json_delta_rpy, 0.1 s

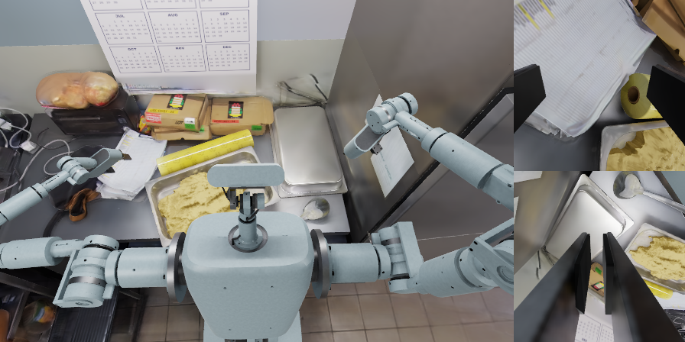R 356 -327 505, 33 5 -94, -66 72 -19, 10. L 532 558 168, 53 -16 -83, 40 -82 41, 88. Camera -198 -9 1271, 52 -2 -85, -2 -100 1

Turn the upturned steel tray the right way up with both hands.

{"right": {"grip": 0.10}, "left": {"position": {"x": 5.2, "y": 0.9, "z": 2.1}, "rotation": {"roll": -1.5, "pitch": -0.7, "yaw": 0.7}, "grip": 0.99}}
